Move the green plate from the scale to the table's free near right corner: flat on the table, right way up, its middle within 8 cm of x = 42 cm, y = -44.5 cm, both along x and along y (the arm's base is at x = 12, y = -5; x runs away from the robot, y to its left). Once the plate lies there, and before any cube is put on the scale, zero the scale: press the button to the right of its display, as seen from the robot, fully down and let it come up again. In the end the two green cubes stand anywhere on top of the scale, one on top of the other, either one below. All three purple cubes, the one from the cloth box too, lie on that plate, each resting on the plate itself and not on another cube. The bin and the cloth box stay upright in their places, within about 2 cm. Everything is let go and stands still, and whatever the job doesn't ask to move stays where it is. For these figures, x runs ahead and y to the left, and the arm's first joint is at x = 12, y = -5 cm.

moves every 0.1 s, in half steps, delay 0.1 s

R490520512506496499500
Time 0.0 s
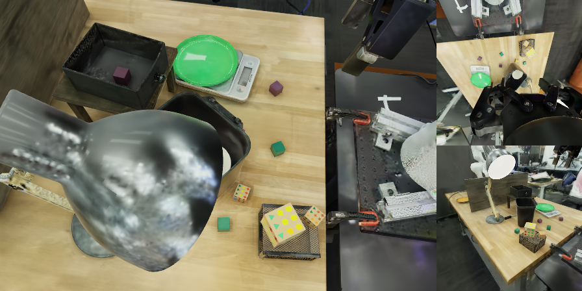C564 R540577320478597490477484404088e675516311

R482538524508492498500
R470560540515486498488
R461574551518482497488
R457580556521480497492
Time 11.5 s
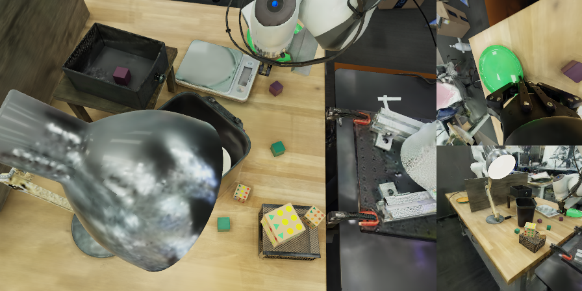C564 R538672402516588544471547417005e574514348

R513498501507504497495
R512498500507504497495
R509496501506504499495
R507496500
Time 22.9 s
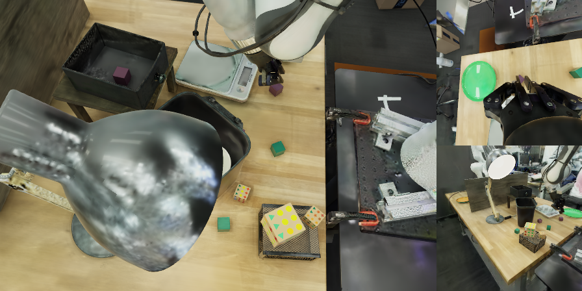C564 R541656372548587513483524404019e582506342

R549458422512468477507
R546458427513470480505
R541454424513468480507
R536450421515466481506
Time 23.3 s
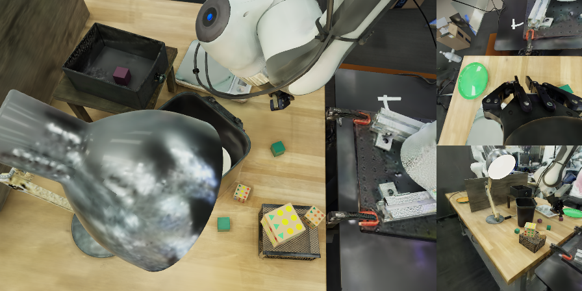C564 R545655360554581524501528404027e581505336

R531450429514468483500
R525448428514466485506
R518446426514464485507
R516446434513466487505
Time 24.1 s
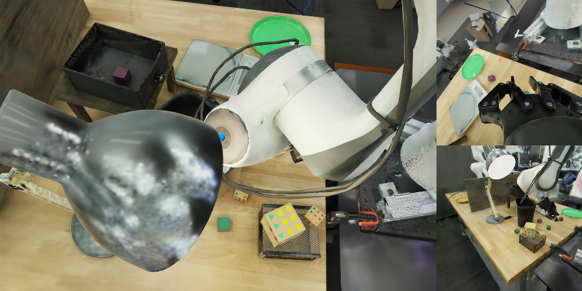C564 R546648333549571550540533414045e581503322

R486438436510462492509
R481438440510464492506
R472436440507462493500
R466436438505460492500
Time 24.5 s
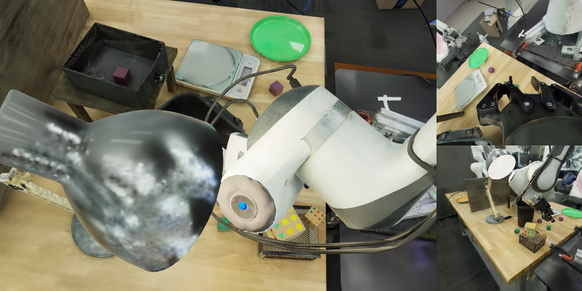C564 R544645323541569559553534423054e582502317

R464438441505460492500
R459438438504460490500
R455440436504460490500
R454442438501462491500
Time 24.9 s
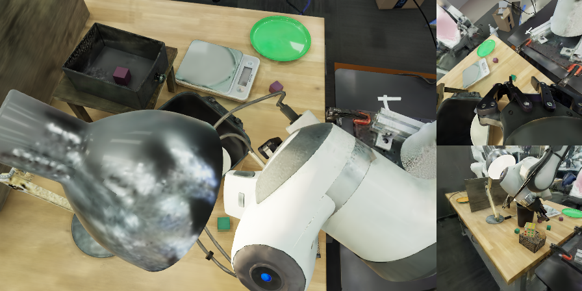C564 R538640312530569566568534435054e583502312

R450448437499462490500
R445452437499462490500
R444456436498462489500
R440466434497464486500
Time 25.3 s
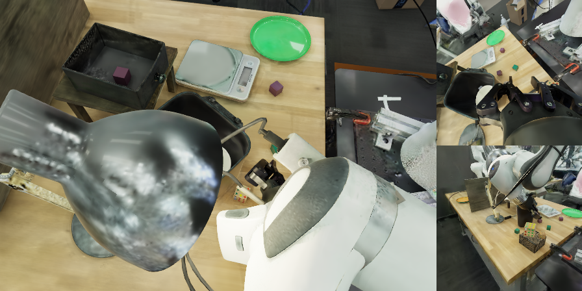C564 R530635301517570569580531448054e583502309

R438474434495466485500
R444480443495470485500
R441494443494472484500
R438502444492472483500
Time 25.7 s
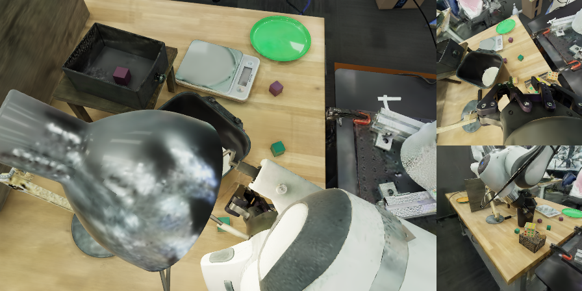C564 R520633290507573568589526463054e580504308

R451504454492476486500
R450520456491476485500
R446536458486476484500
R453534463488478485500
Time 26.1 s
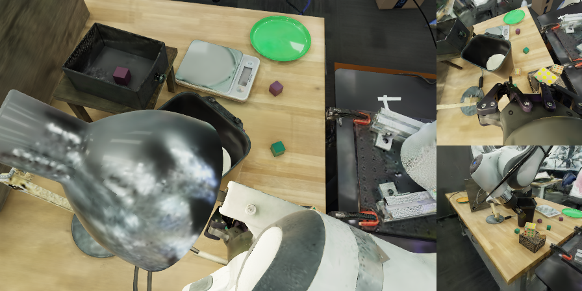C564 R513636284503576566594521472054e574507308

R454550471485480483500
R457562478483478482500
R465554485485482483500
R473556494485482483500
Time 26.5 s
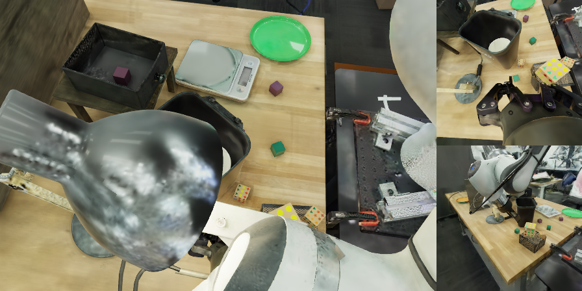C564 R508644280501580560597514480054e568512309

R478550498485484483500
R482546503485486483500
R482538505485488486500
R485524505489490488500
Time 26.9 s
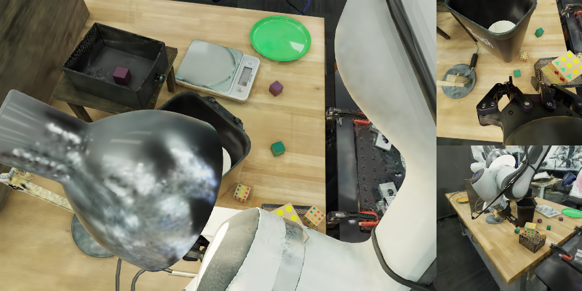C564 R506653279503584554599506487054e563516310

R487516506490492489500
R490510505491492492500
R491508506493492493500
R493508507493492493500
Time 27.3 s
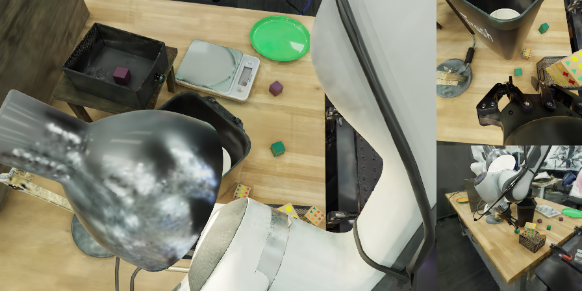C564 R505658280505586551599501489054e560518312

R495508508493494493500
R495510511493494493500
R495508511493494493500
R495502508494494494500
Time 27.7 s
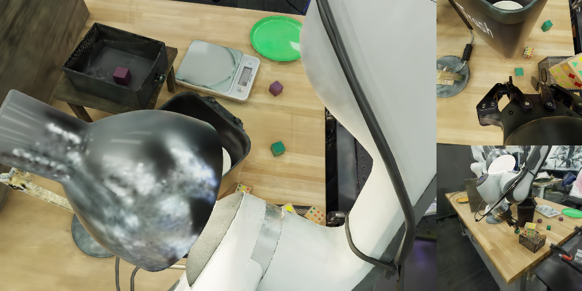C564 R505660281506587549600498491054e559519313

R496496507496496495500
R495492504
R495490504
R495488504
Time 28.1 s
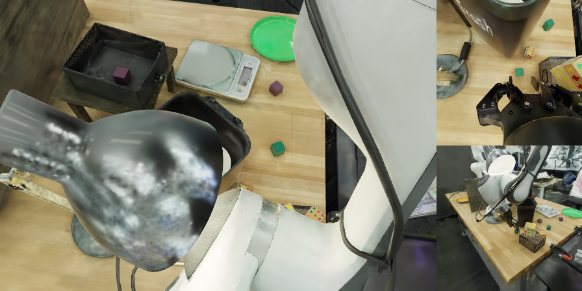C564 R505662281507588548600497492054e558520314

R496488502
R497488501
R500490500
R501492498
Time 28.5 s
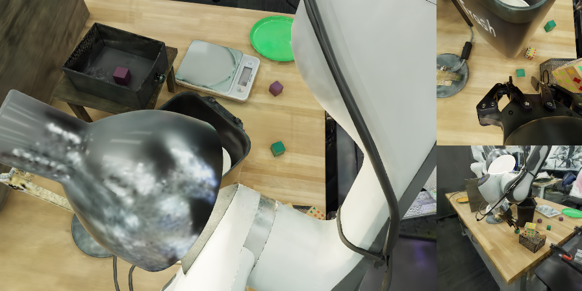C564 R504661282507588547600496493054e558520315

R504492498
R504494500
R504494500
R505496503
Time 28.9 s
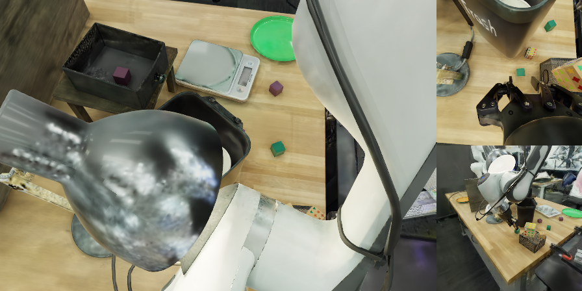C564 R503661281507588546600496494054e558520315

R505498503
R505498503
R505500503
R505500503
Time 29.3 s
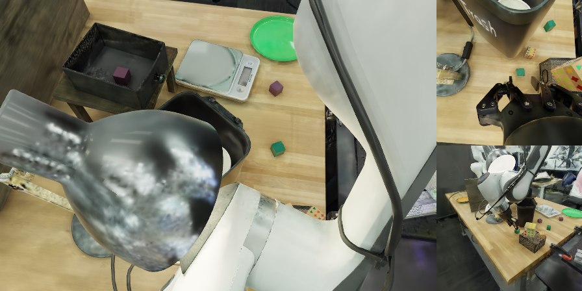C564 R504660281507588546600496493054e559520315

R504500505
R502500504
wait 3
R504510512
R509522520
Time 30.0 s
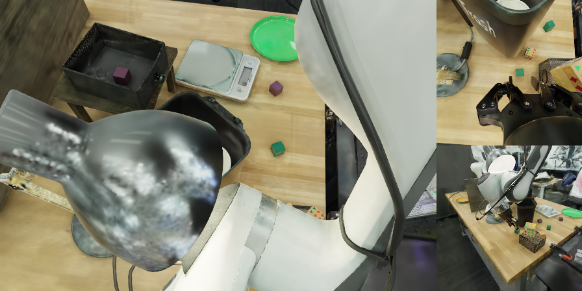C564 R504660282507588546600496493054e559519315

R508532524
R503538521
R498540515
R495544508497498505500
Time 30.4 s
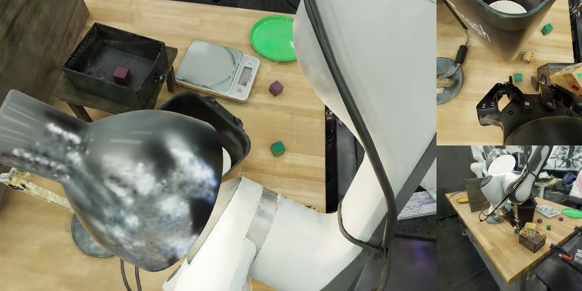C564 R506663286509587548600494492054e559520316

R493546503497498505500
R493548500495498504500
R493546496495500504500
R493542493495500504500
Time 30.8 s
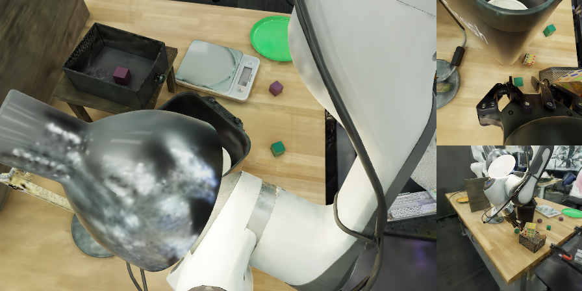C564 R507666289509587548600494493054e558521316

R490536489497500505500
R490530486496500507500
R489526484496500507500
R489524484496500507500
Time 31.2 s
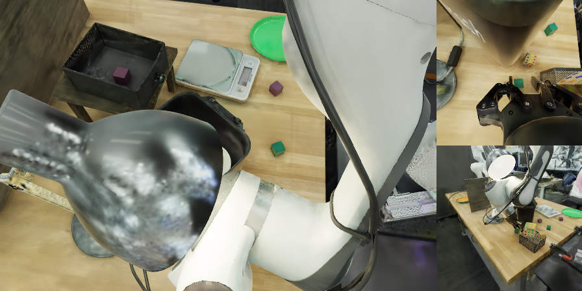C564 R507667290509587548600493493054e557521316

R490524486497500505460
R490524486497500505460
R491522487498500503460
R494518491496500502460
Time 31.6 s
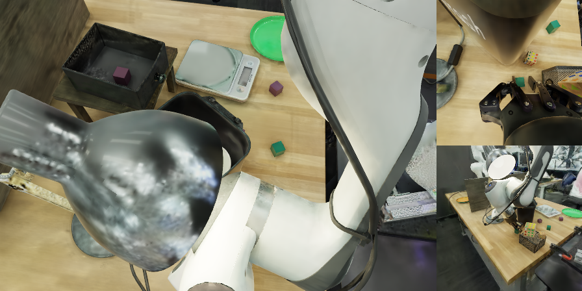C564 R507669289508588548600495493034e557522316

R493510493497500501471
R492508495497500501474
R493508496497500501474
R493508496497500501474
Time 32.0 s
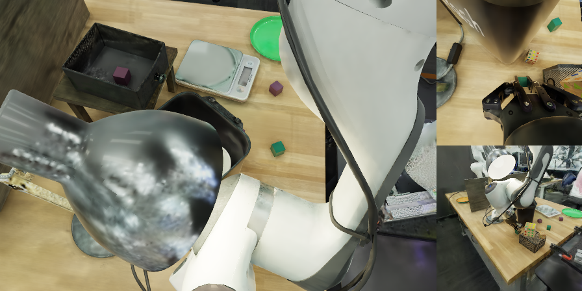C564 R506670288507588548600496494026e556522316

R496508495
R496508495
R496508495
R496508495
R495486485500502500490
R493464474
R493434462509506508490
R499406457517510514490
R509380463527514517490
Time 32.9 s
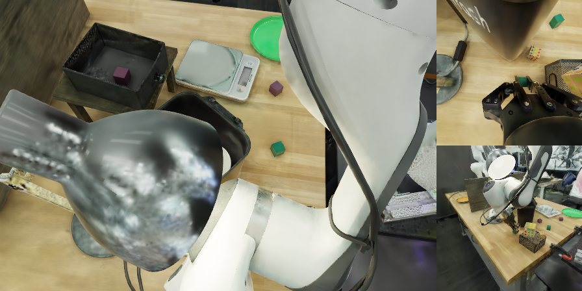C564 R504667284504588548600500492025e557521313

R516362472533518519490
R527356491534520517490
R538356508533524516490
R554370534531526515490
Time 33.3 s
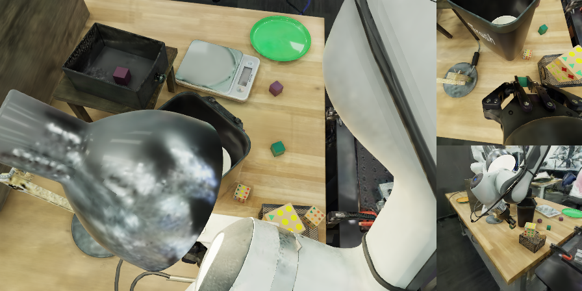C564 R504653278500582558598510486025e562517307

R566382556529528514490
R579406577526530512490
R589424588524530511490
R578442576520524506490
